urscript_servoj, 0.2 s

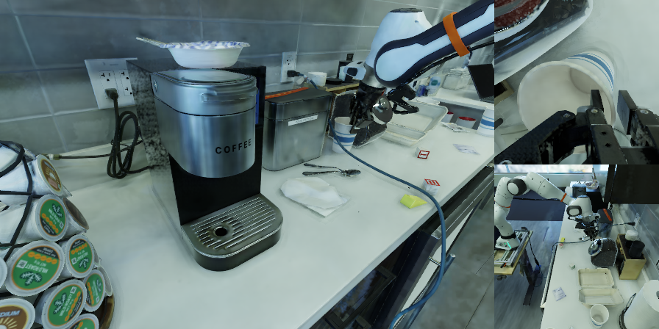R joints 5 34 -13 -90 -1 140 -61, 762 -95 103, 26 -15 -95, -79 54 -30, 21. Camera 334 633 387, 72 -50 -49, -56 -83 1
servoj([0.0915, 0.5873, -0.2282, -1.5761, -0.0141, 2.4430, -1.0621])
rq_move(195)

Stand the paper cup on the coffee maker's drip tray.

servoj([0.0845, 0.5852, -0.2174, -1.5771, 0.0112, 2.4493, -1.0670])
rq_move(233)
